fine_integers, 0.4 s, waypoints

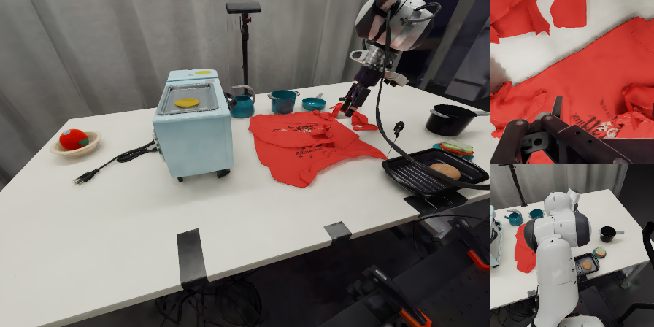R 652 -243 70, 6 35 -93, -77 61 18, 88. Camera 159 382 404, 72 -30 -62, -41 -91 -3
65162,-24303,7050,-12288,26294,4407,8838

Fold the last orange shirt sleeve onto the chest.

64585,-27397,7848,-5160,29284,2933,8860
